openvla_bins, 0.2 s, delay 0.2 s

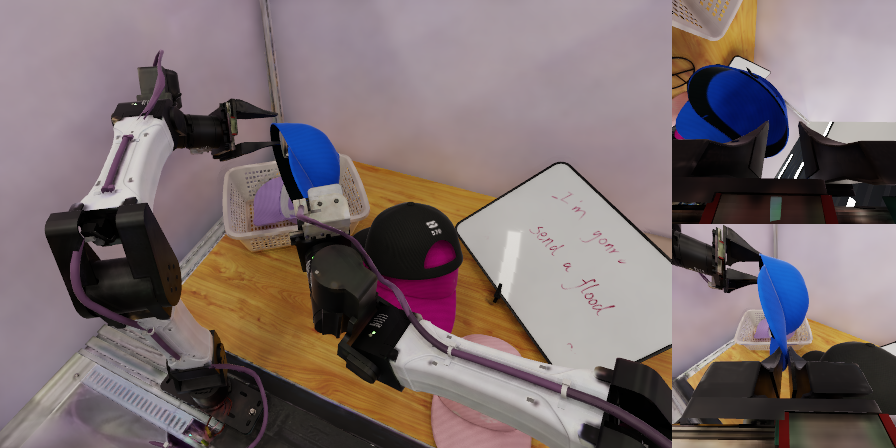R -25 -2 593, -16 -76 64, 99 -16 5, 6. L -122 -175 674, 81 -13 58, -9 -99 -9, 44. Camera 732, -1 -68 -73

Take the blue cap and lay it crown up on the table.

127 134 129 131 136 119 0 111 126 115 127 123 124 134
